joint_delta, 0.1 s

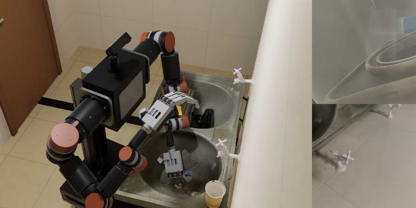R joints 157 -73 36 99 -27 1 -104, 462 -123 469, 47 44 -77, -66 -40 -63, 109, tips -101 -43 147, -144 -175 141, -114 -189 139, -86 -207 137. L joints -107 -104 -44 57 -9 -26 -136, 420 47 -146, 17 69 -71, 86 -46 -23, 45, tips -105 75 129, -110 133 142, -80 143 139, -47 147 130. Torso joints 511. Base. Head 0 43. Camera 970 -1258 1720, -34 64 -69, 88 47 0

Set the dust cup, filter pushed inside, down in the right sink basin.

Rt500500500i500500500r500500500 L500497499476498522504479t501500500i500500500m500500500r500500500 B500500500
